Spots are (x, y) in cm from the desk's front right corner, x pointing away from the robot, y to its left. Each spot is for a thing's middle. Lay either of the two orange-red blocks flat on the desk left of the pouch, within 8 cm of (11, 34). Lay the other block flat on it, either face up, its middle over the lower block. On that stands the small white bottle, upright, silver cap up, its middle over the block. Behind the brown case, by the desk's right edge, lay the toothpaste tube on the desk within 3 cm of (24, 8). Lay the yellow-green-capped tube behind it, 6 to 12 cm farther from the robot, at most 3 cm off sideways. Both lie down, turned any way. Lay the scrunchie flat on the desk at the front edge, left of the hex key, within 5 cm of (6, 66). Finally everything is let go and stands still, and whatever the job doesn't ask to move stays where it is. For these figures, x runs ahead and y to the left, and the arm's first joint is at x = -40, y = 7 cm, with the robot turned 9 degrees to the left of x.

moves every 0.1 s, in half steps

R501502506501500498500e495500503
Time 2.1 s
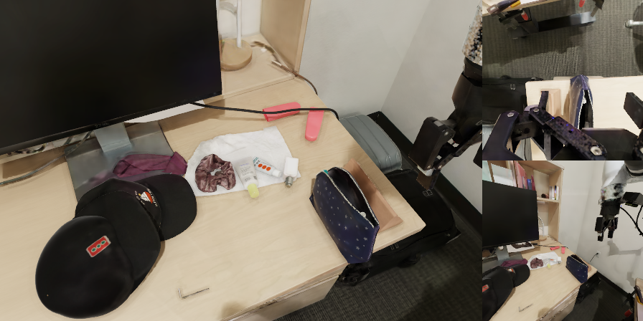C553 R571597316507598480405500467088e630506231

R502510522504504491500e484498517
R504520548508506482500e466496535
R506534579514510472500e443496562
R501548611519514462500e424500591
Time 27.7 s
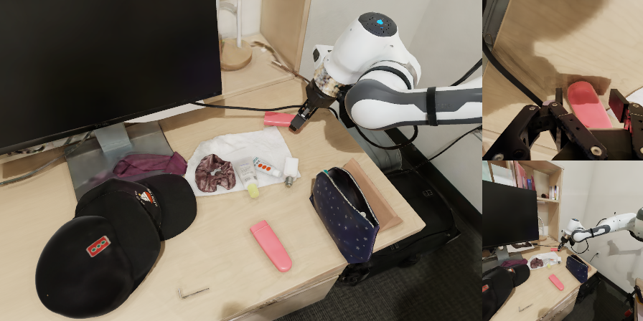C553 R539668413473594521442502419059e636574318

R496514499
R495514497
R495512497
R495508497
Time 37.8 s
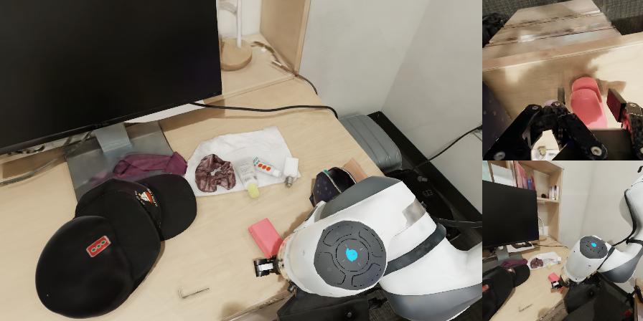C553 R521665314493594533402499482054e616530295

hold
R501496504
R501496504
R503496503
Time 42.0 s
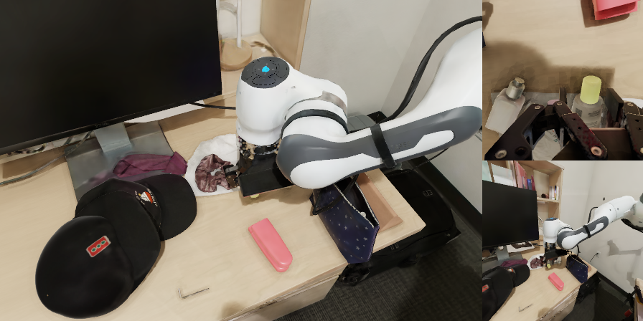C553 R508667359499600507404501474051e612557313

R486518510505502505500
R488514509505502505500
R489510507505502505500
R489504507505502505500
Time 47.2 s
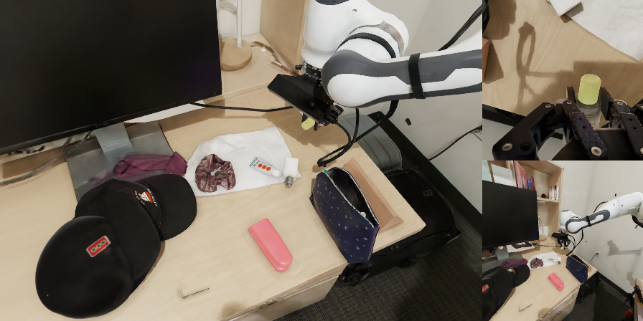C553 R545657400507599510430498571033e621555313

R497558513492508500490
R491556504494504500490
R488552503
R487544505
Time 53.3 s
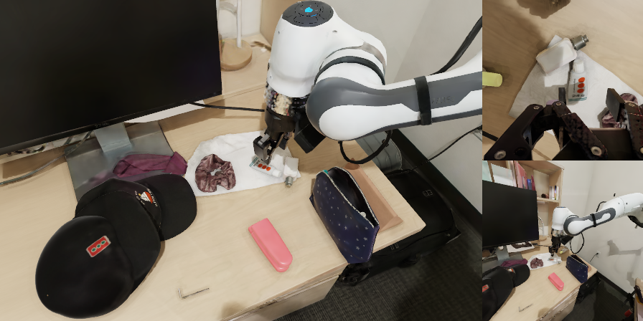C553 R518652372494600506433500425052e624554313

R490502492501478504500
R496502499501490504500
R499500502501496504500
hold
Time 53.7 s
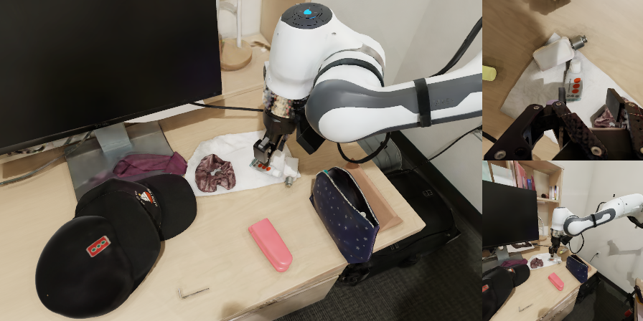C553 R518652371493600506438500422052e624554313

hold
hold
hold
hold
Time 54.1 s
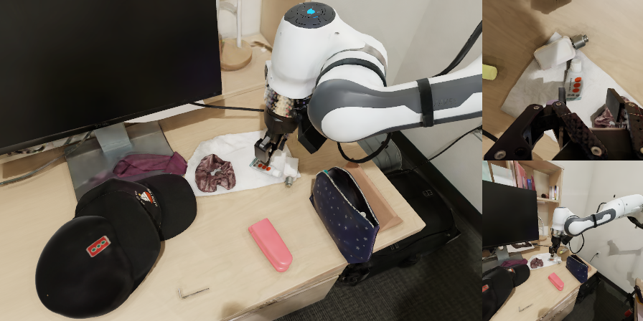C553 R518652371492600506438500421052e625555313

hold
hold
hold
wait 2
R501520504500500500492
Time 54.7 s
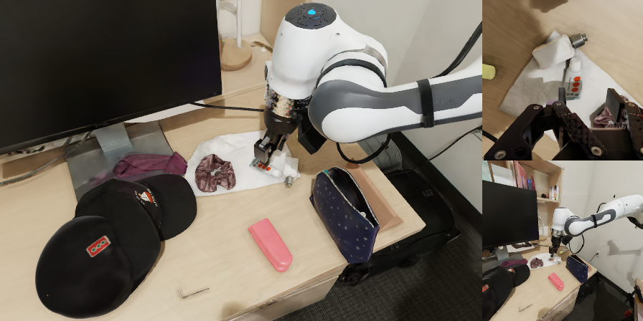C553 R517652371492599506438499421052e625555313

R501538510500500500492
R499566513500500502494
R496590516
R493584514
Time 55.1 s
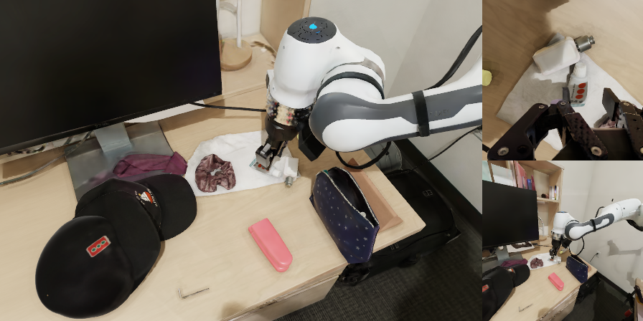C553 R518660372490599506439499421044e626559315

R490570511
R486546512
R487530516
R490524517
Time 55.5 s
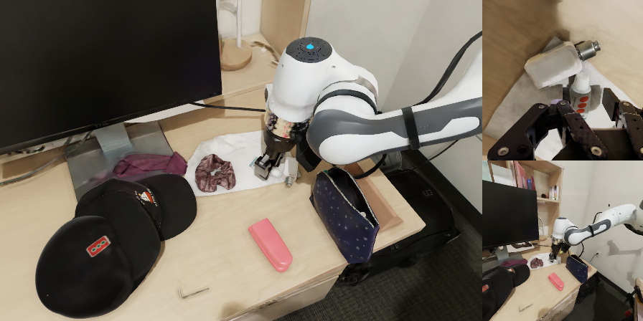C553 R517667372489599505439497420044e625563316

R492522517503504497500
R493520514503504497500
R495516514503504497500
R495512514503504497500
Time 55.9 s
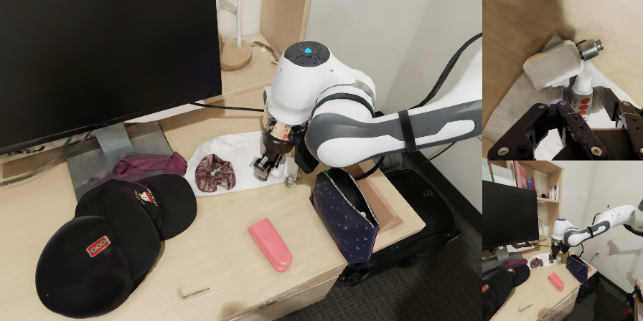C553 R517669372489599505440498420044e624564317

R495508514503504497500
R497508513501504498500
R497508511501504496500
R496506509
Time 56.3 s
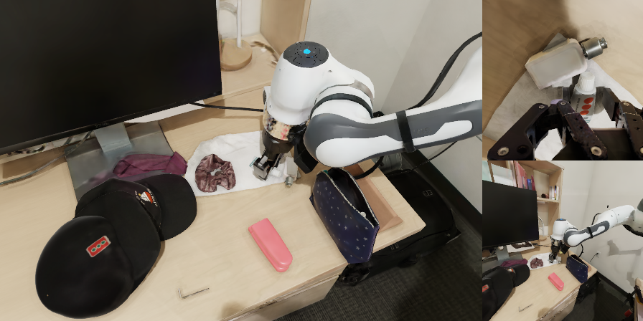C553 R517669373490599506439499420044e623564317

R495504505
hold
hold
R505500497
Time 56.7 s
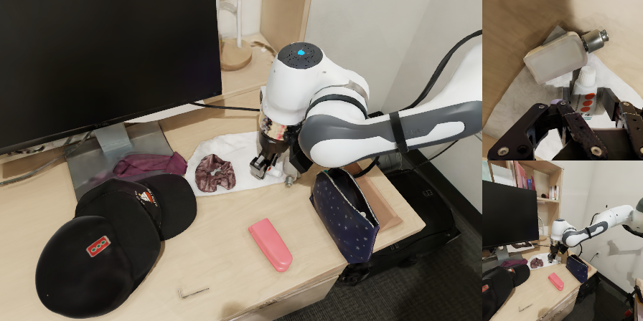C553 R516670374491599507439500421044e621565317

R507500496
R507500494
R505498495
R503498495
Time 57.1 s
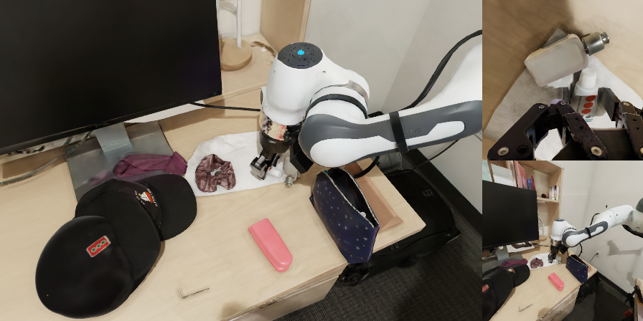C553 R516670374491599506438500421044e621565317

R503498497
R501496498
R502496500
R502496500
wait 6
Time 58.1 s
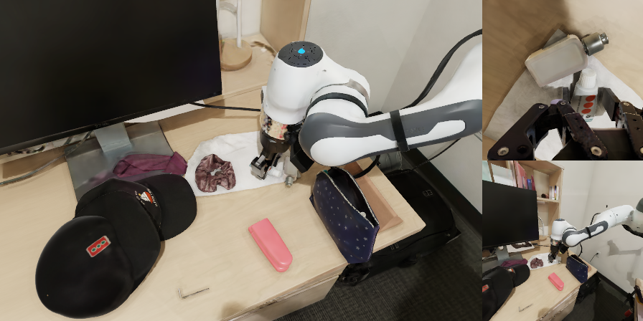C553 R516670374491599506438499422044e621565317

hold
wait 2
R501500498500500500467
R501500498500500500467
R501500498500500500470
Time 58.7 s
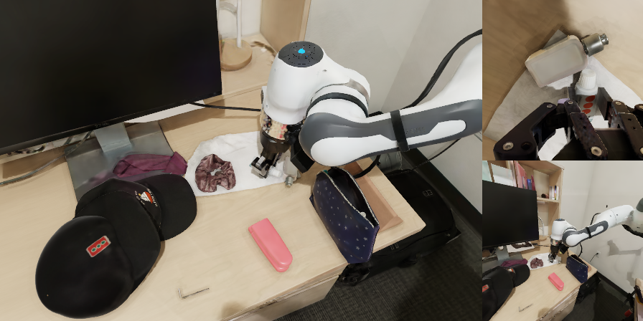C553 R516670374491599506438499421028e622565317

R500500500500500500480
R500500500500500500487
R500500500500500500487
R500500500500500500487
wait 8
R497476503
R491452506
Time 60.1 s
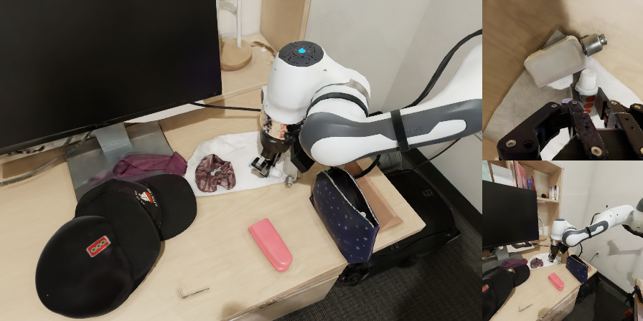C553 R516669373491599505438498421023e622564316

R503426514
R518408522
R566422531
R606442535504498499490
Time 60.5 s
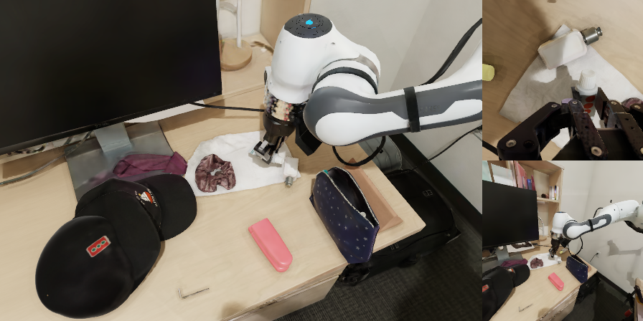C553 R519658376491599505438498421023e626559315

R649470537
R675488532500496500490
R674502528500494502490
R661510525501494504490
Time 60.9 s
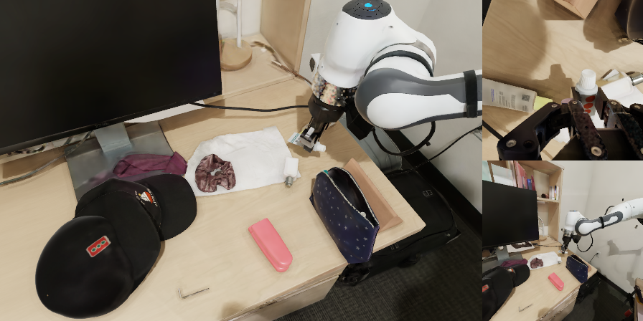C553 R545656382492600504440499420023e642555311

R620514519501494504490
R586516515503496503490
R548520511505496503490
R524526513505498505490
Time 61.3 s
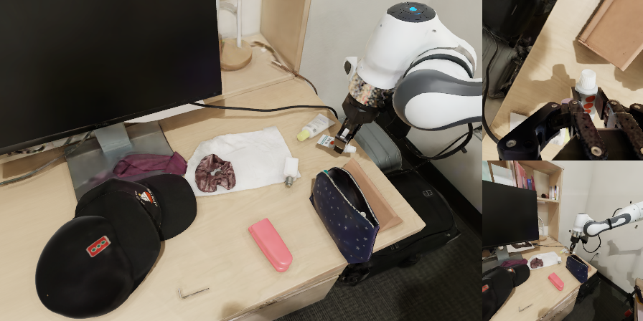C553 R561660383491600502441497419023e652555308

R505534513507498502490
R498538517507498502490
R492536518507498502490
R486534520507500504490
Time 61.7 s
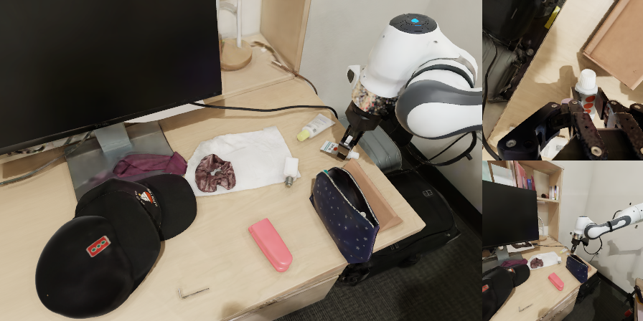C553 R563665382492600502441497419023e653555308

R483530521507500504490
R481528523507500504490
R481524523507500504490
R481522523507500504490
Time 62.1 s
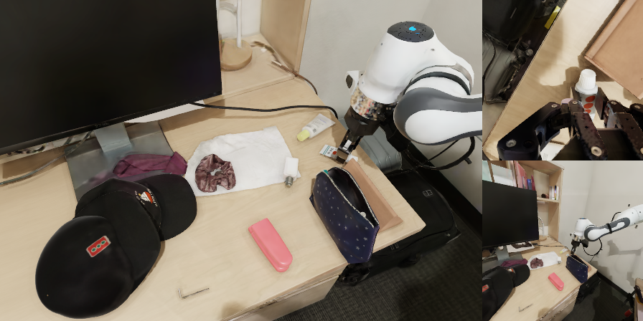C553 R563668382492600502442497419023e653557309

R481522523507502504490
R482522525507502504490
R482518525507502504490
R482514525507502504490
